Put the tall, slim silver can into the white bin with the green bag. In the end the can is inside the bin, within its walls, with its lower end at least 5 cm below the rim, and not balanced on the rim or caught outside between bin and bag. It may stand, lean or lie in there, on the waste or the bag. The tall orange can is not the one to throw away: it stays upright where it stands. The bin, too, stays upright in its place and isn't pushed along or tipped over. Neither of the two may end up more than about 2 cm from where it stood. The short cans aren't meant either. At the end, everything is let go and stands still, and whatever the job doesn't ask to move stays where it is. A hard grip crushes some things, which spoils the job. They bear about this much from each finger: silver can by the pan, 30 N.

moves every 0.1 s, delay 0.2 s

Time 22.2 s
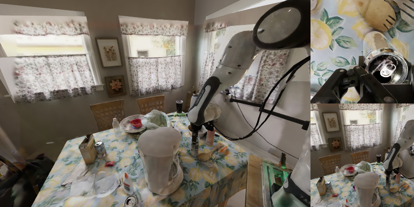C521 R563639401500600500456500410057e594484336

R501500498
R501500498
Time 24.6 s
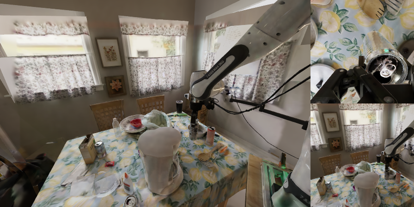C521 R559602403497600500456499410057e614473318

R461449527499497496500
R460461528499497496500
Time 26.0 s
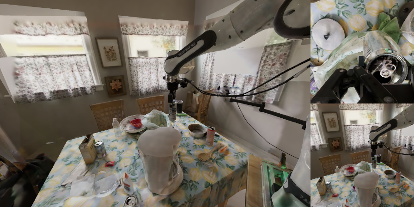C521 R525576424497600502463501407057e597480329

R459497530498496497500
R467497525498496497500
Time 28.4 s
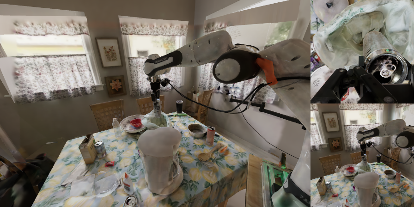C521 R499577442500600499470499405057e574507350

R499497501
hold
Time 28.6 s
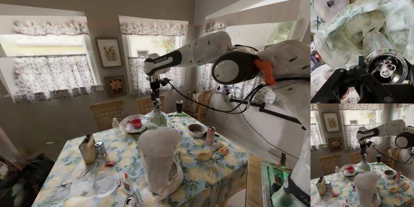C521 R498576442500600499470500405057e574508350

hold
hold
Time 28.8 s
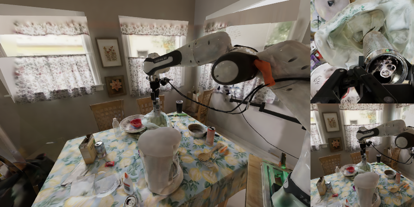C521 R498576443500600500470500405057e574508350

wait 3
R501508500
R501516500
R501530501
R500541501
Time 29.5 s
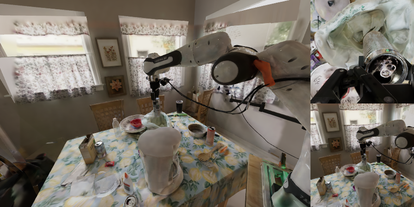C521 R498576443500600500470500405057e574508350

R498549502
R497553502
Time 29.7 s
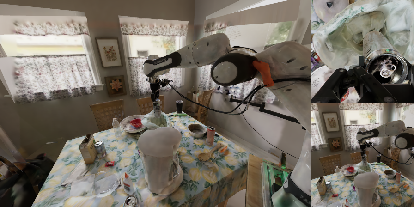C521 R498578442501600499470499405057e574509351

R497548501
R497546500
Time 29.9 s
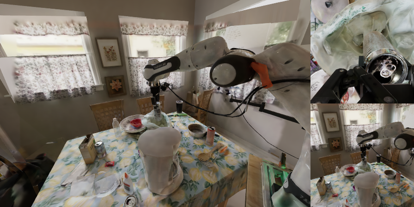C521 R498587443502600499470499405057e573510351

R497545500
R497543500
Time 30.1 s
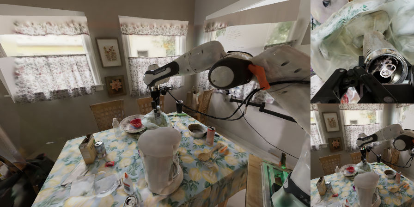C521 R498595443502600499470499405057e572512352

R496545500
R496547500
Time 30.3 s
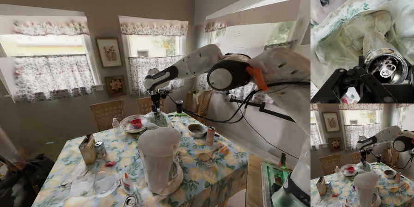C521 R498602444502600499470500405057e571514352

R496539500
R496536500
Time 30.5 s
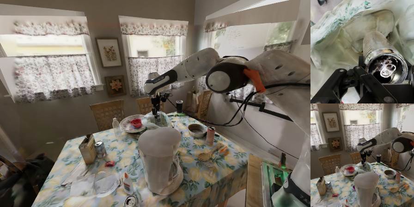C521 R498608444503600499470500405057e570516353

R496533501501500503500
R496526501501500503500
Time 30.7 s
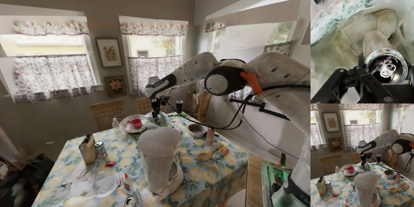C521 R498615444503600499470500405057e569518354

R497521500501500503500
R497513500501500503500
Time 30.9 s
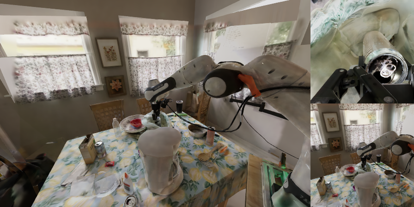C521 R498619444503600499470500405057e569520355

R496506500501500503500
R496502500501500503531
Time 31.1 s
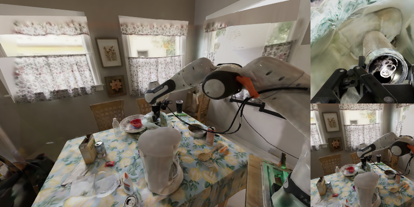C521 R498623444503600499470500405057e568522355

R496501499501500503531
R497501499501500503529
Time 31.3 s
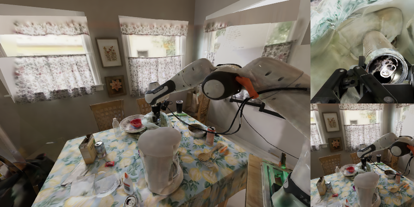C521 R498623444503600499470500405058e568522355

R497501499500500503520
R499501499500500502511
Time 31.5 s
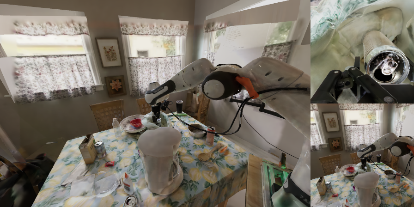C521 R498623444502600499470500405073e568522355

R500501498
hold
